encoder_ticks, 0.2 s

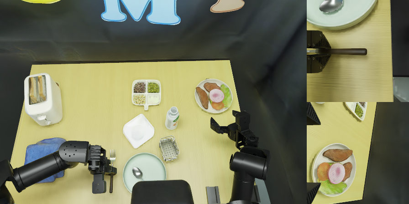R joints 4 -14 -20 -139 11 73 49, 484 -329 144, 78 24 -57, 29 -96 -1, 108. L joints -70 74 -93 -129 -31 -29 -65, 248 200 32, 0 -17 -98, -1 98 -17, 11. Camera 47 22 1205, 43 -3 -90, -4 -100 1
2092,1894,1821,471,2175,2877,2606,108,1254,2885,987,579,1700,1723,1304,11

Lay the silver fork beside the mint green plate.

2092,1894,1821,471,2175,2877,2606,108,1262,2879,982,589,1689,1723,1314,0
